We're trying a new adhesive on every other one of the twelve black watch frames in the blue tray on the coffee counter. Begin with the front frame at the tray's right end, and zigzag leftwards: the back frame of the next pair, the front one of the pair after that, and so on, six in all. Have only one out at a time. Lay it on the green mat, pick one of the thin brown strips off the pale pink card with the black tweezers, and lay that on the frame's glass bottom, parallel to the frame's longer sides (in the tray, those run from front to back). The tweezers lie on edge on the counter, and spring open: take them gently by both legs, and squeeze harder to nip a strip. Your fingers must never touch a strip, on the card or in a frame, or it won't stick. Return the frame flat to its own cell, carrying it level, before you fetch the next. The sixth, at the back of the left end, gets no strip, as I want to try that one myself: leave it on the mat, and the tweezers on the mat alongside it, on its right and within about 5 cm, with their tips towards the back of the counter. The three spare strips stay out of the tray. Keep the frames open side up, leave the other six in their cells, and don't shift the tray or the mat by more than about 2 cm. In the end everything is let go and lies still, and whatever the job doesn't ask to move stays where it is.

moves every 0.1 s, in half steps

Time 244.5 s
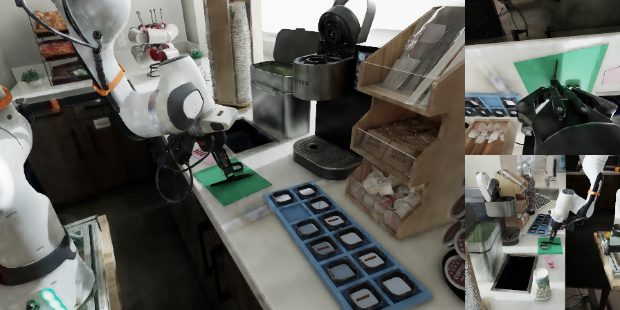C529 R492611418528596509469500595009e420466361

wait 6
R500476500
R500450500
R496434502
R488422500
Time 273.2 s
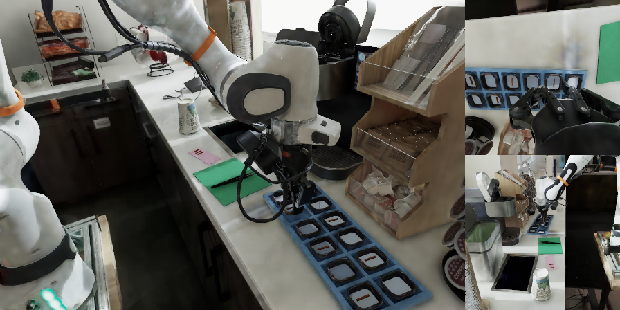C529 R527608379500600499469501595041e435472357

R514512504
R510510503
R504506505
R500502504
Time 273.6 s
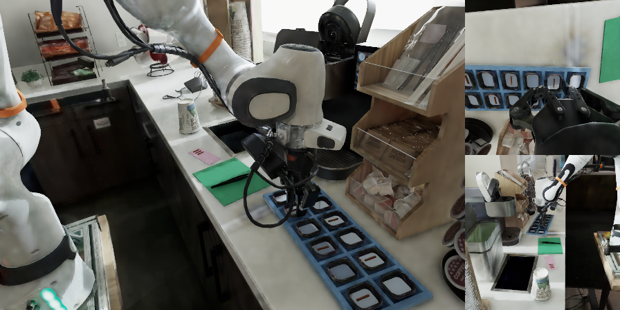C529 R529609379500600500468500595041e437473357

R498498503
R496496502
R496496500
R497496498
R497496498
R497496498
R497496498
R496496500
R496496500
R496500500
R496504500
R496508500
R496512500
R496514500
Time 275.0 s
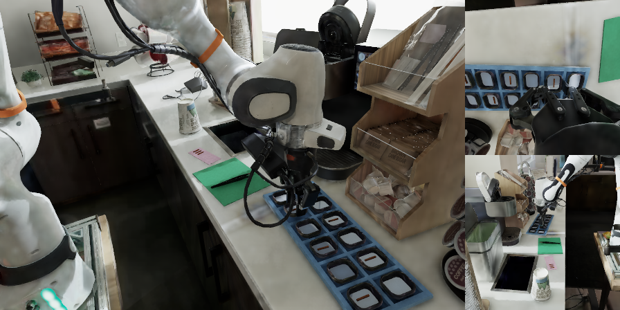C529 R529609379500600500468500595041e438473357

R496514500
R498514499
R498512499
R500512500
R500510500
R500510500
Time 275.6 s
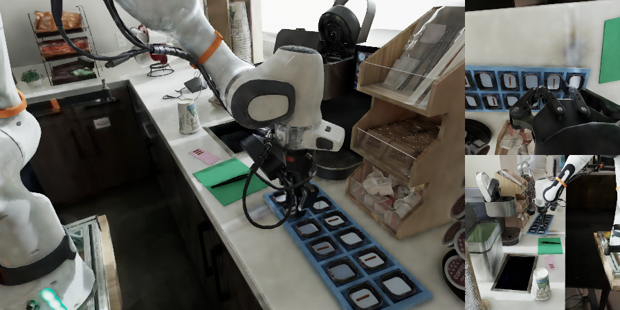C529 R528610379500600500468500595041e438473357

R500510500
R502508501
R502506501
hold
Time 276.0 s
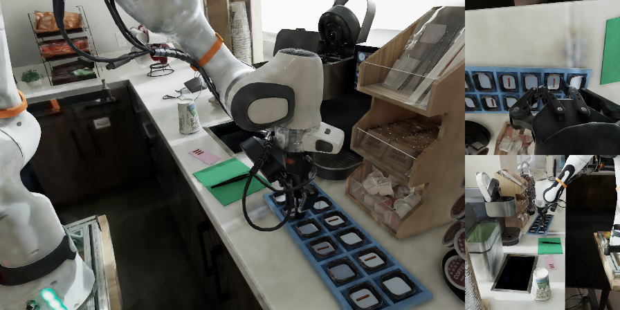C529 R528611379500600500468500595041e438473357

hold
hold
hold
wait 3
R503496499500502500514
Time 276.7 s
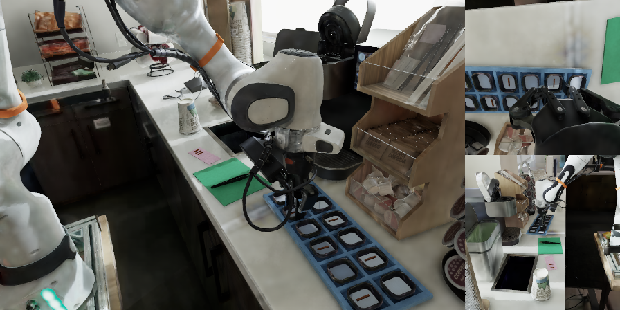C529 R528611379500600500468500595041e438473357

R502496501500502500509
R500496500500502500509
R498496499
R498482499
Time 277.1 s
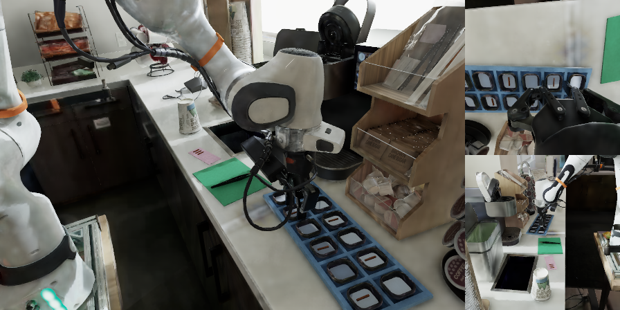C529 R529611379500600500468500595050e438473357

R498466499
R499458502
R495452504
R498458520500500500500
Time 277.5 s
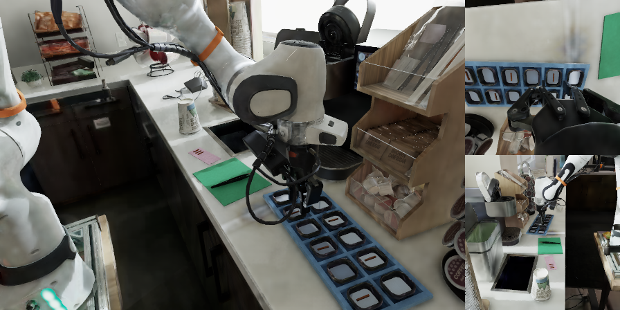C529 R531608380502600501469500595050e437473357

R505468535501500498500
R515478558503500495500
R521488566501500494500
R520494556501502494500
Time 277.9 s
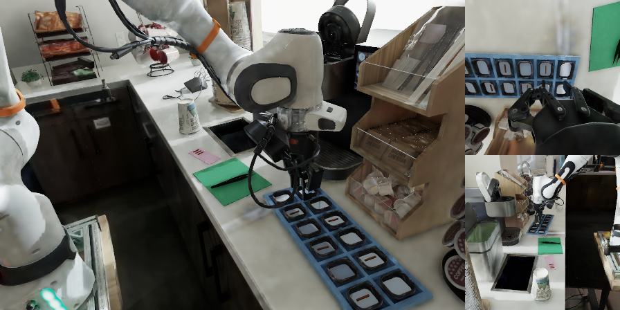C529 R533603386505600502468500595050e436472358

R524506549501502494500
R525514540501500494500
R525518536501500494500
R521516527
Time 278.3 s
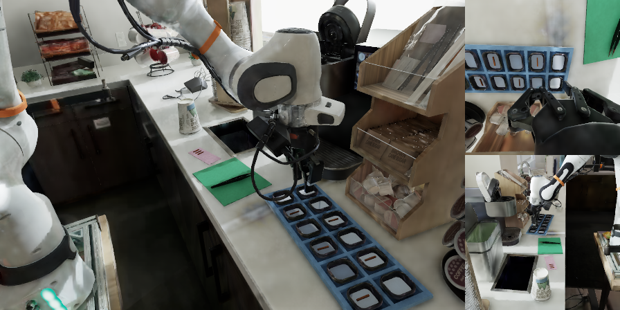C529 R536604394508600504469499595050e438474360

R517518522
R515518518499500497500
R514518515
R512518514498500496500
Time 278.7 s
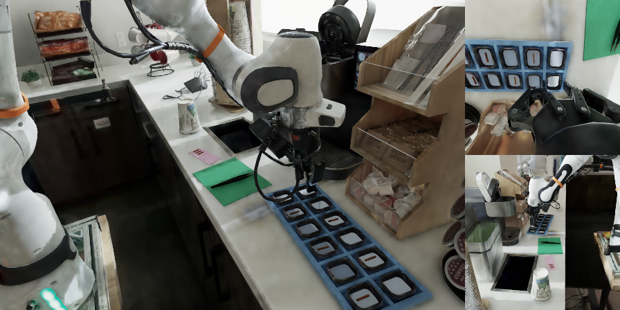C529 R538606397509599505469499595050e440475361

R511516513
R508518510
R508520507
R508516502
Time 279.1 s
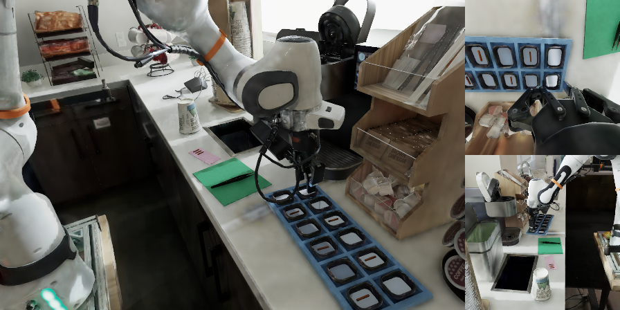C529 R539608398510599505469498595050e442476362

R507512500
R505506499
R505504499
R504502498
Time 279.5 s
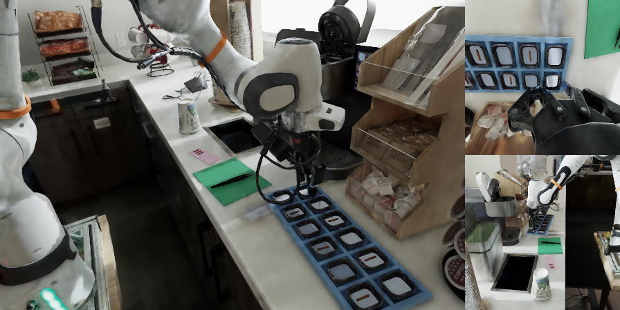C529 R539608398510599504469499595050e442477362

R504504498
R501504498
hold
hold
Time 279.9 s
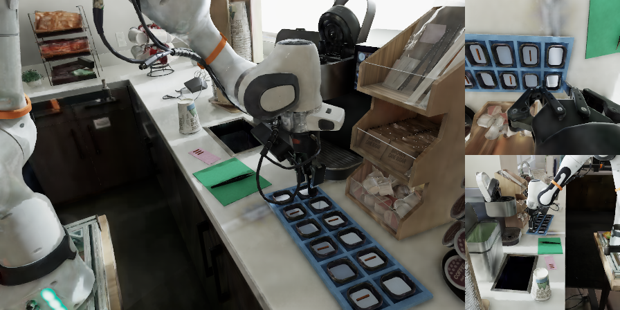C529 R539609398511599503469500595050e443477362

hold
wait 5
R502502501
R503506499501498498500
R503510499
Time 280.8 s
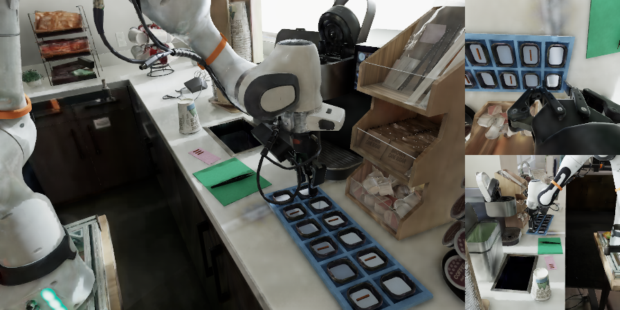C529 R539609398511599503469500595050e443477363

R501514498
R499514497
R498514499
R498508499
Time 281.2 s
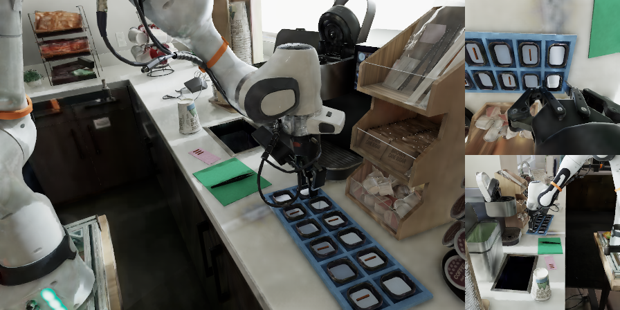C529 R540611398511599504469500595050e444478363

R498506499
hold
hold
hold
R498500499500498500460
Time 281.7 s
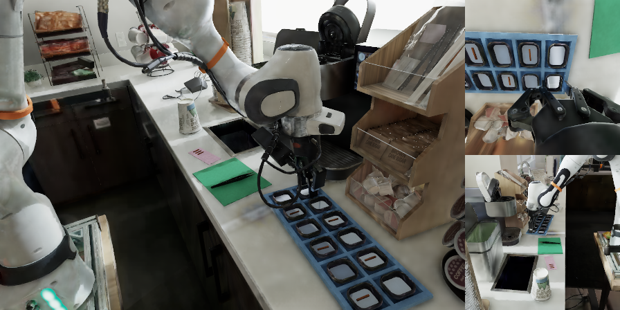C529 R540611398511599504469500595050e444478363

R498500499500498500460
R498500499502500501460
R498502496502500501460
R498502496502500501460
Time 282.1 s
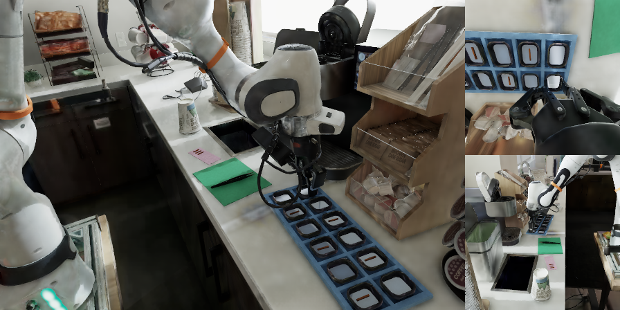C529 R540611398512599504469500595041e444478363

R497502498502500501460
R497502498
R498502496
R497502498
R497502498
R497482501
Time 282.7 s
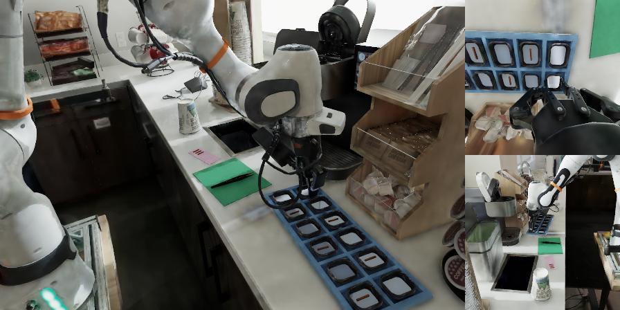C529 R540611398512599504468500595041e444478363

R497464501
R496450502
R495436504
R479438511
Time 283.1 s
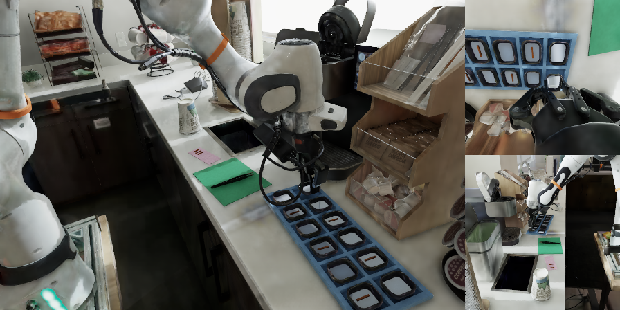C529 R541608398513599505469500595041e442477362

R466442517498498503490
R439458531
R416470543498496503490
R426478535
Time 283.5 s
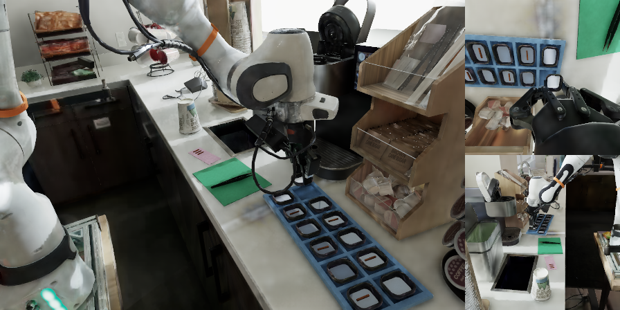C529 R536604402512599505466499594041e438474362

R419480538
R416478539499500502490
R413480541
R407480547
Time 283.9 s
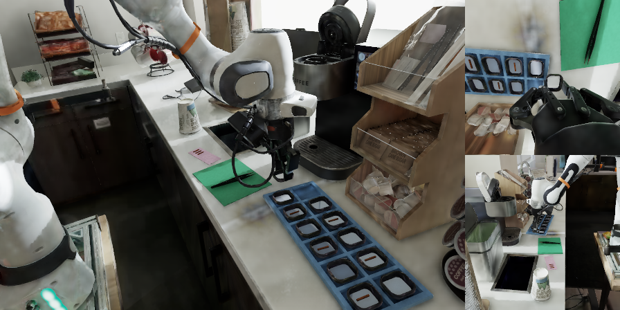C529 R525604408510599505464499593041e432471362

R406480549499500497490
R407480547
R407478547498500496490
R408478545498500496490
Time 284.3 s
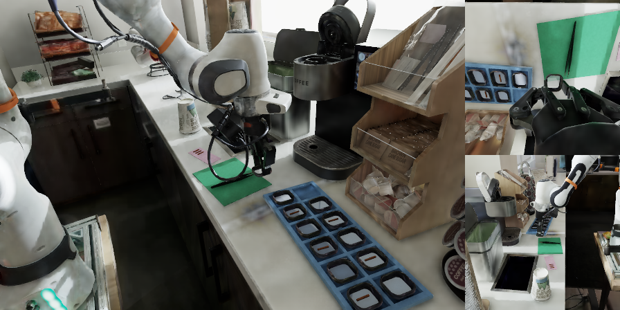C529 R511604416509599506462498592041e426469363

R412478543
R413482544499500495490
R418484540499498495490
R433486530499500495490
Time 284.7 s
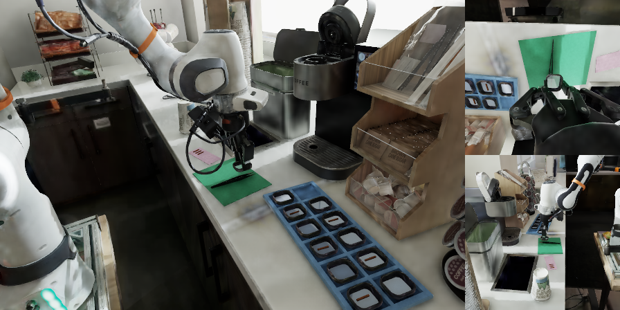C529 R499603423508599506460498592041e421467363

R443492524499500495490
R455498520499502495490
R462500517497502493490
R473498514497502493490
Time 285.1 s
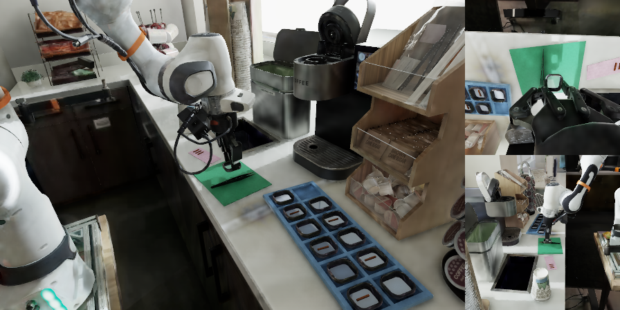C529 R492605426509599506459498591041e419467363

R479500511
R485502510
R488504509
R489506510
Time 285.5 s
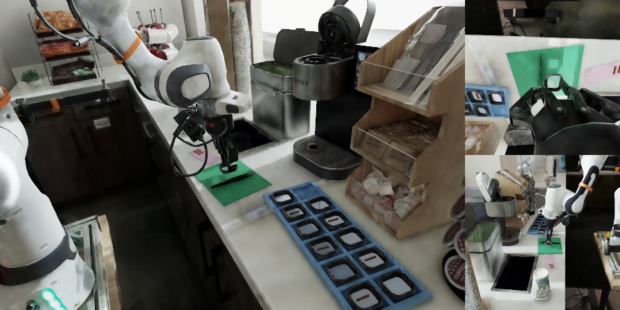C529 R490606426510599506459499591041e418467363

R491506511
R493508512
R496512511
R498508511
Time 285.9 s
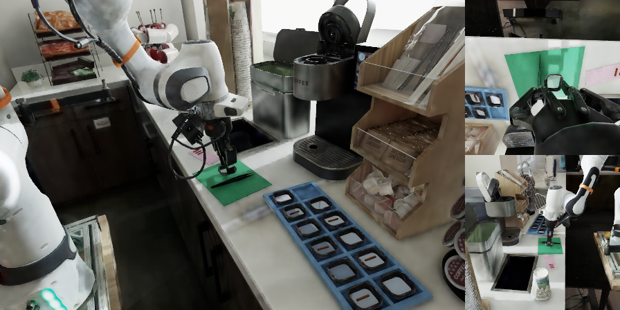C529 R489608426510599506459499591041e419467364

R498504511
R500500512
R501496510
R501494510
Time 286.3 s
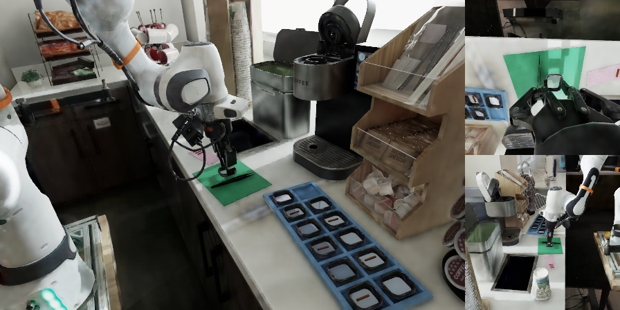C529 R489609426510599505459499591041e420467364

R499494509
R500496507
R502496504
R503496502
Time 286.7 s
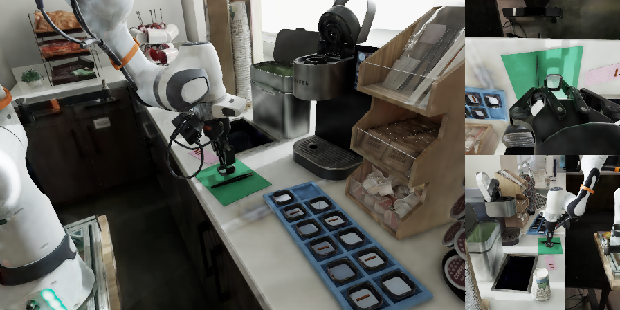C529 R489609428511599505460500592041e420467364

R504496500
hold
hold
hold
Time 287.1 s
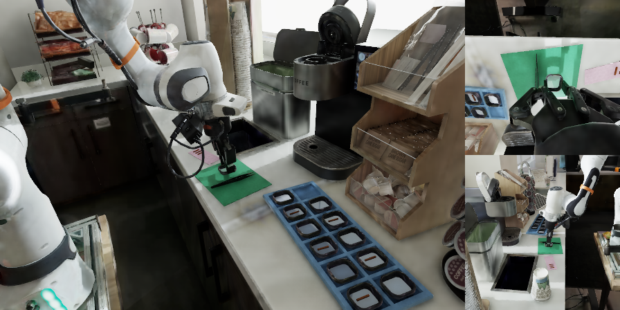C529 R489608428512599505460500592041e420467364

R500500496
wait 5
R497504498
R497508498
R497512498
R497516498
R498516499
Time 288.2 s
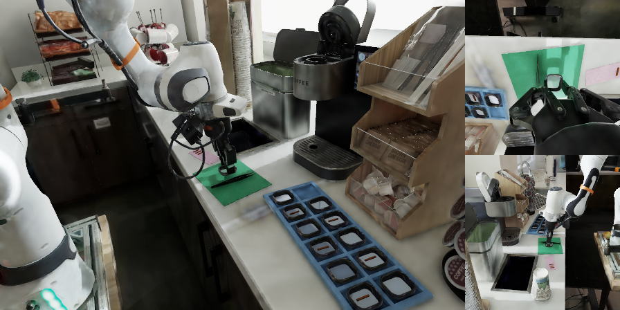C529 R489609427511599505460500592041e420467364

R497516501
R499514502
R500510504
R500508504
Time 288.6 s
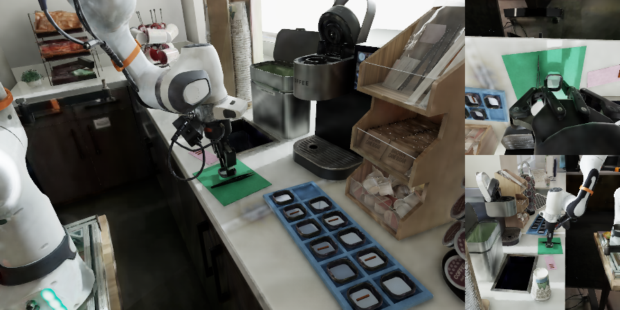C529 R489610427511599504459501591041e421467365

R501506505
R501506505
R501506505
R501504505
R502504504
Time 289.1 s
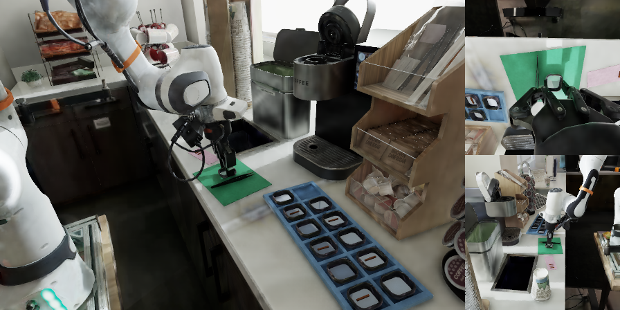C529 R489611427511599504460500592041e421468365

hold
hold
hold
R500496500500498500514
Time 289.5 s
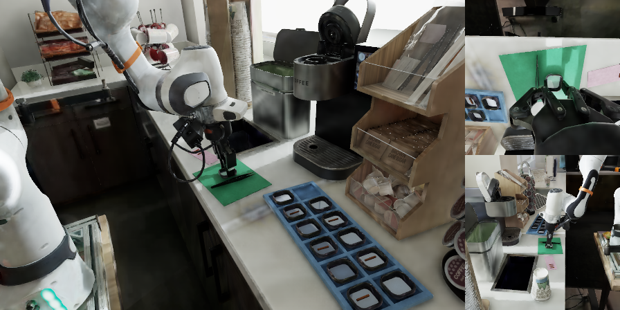C529 R489611427511599505460500592041e422468365

R500496500500498500509
R500494500500498500509
R500494500
R500474500
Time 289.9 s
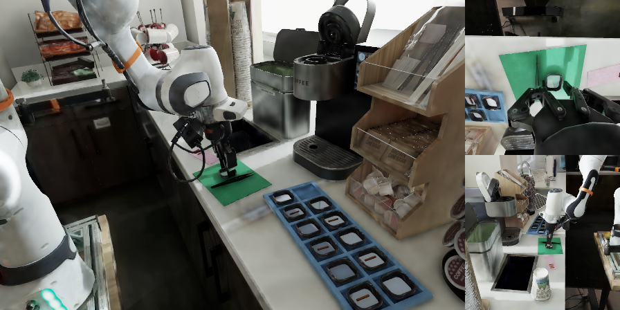C529 R489611428511599505460500592050e421468365

R498454499
R497412501
R491376499
R480360509
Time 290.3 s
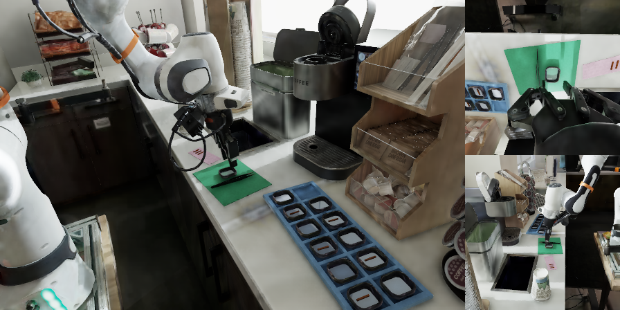C529 R492601429513599505461500592050e416466363

R471360518
R467402513499498506500
R469446505499498506500
R476480497500498507500
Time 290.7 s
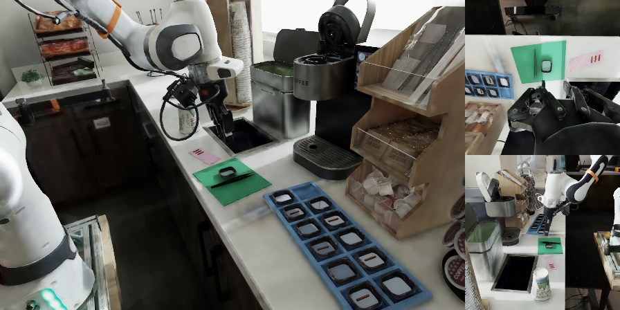C529 R490587432514599505461501592050e407464358

R480498495499498509500
R481502493499498509500
R481502493499498509500
R486500496499498506500
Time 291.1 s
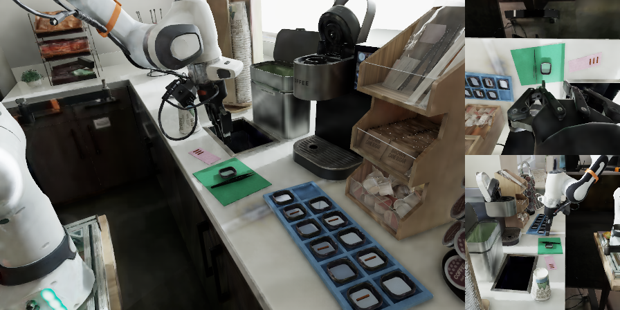C529 R488587431511599505460500592050e406464357

R490498497
R497496498
R499494497
R502494497
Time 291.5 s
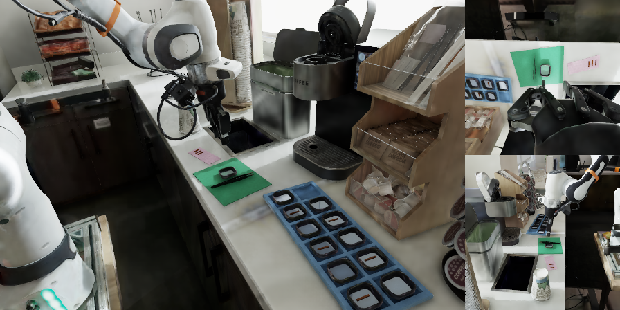C529 R487587431510599505460500592050e406464357

R504494498
R503496499
hold
hold
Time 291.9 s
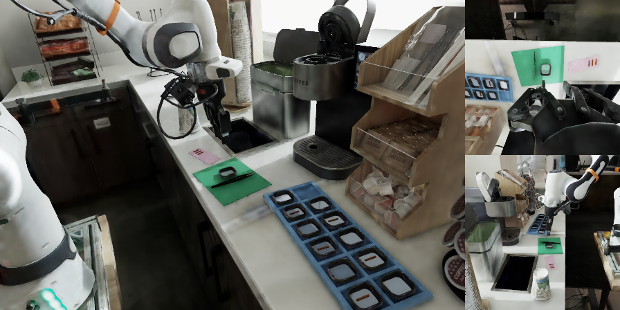C529 R488586431510599505460500592050e405464357

hold
hold
hold
hold
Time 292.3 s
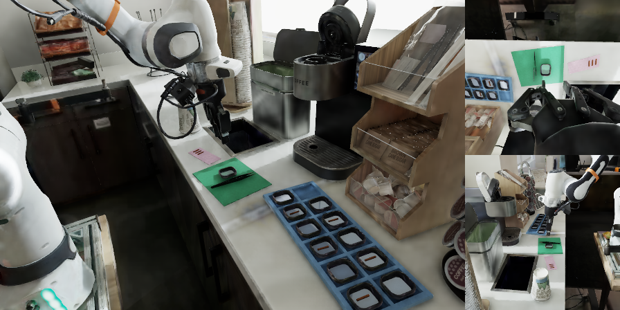C529 R487586431511599505460500592050e405464357

hold
hold
hold
hold
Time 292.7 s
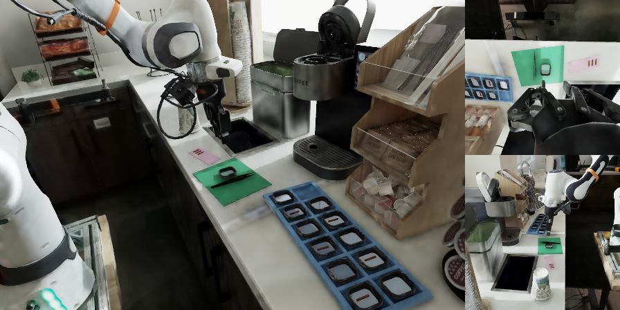C529 R488586431511599505460500592050e405464357

hold
hold
hold
hold
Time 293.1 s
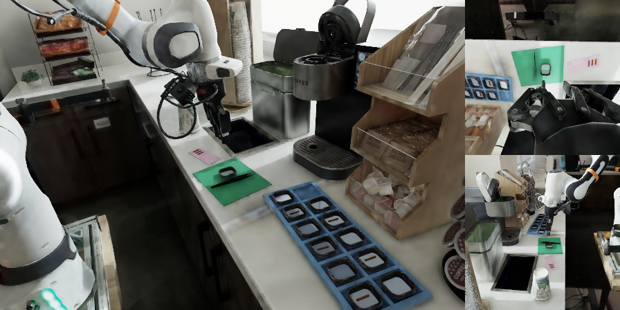C529 R488586431511599505460500592050e405464357

done
